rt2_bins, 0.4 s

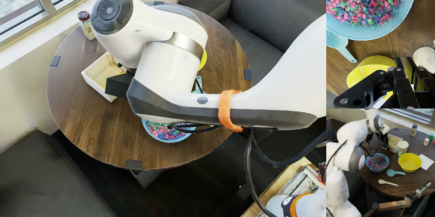R 568 108 144, 17 -33 -93, 85 53 -3, 11. Camera 264 332 666, 35 -30 -89, -64 -77 0

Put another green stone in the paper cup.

0 92 139 95 107 113 114 219
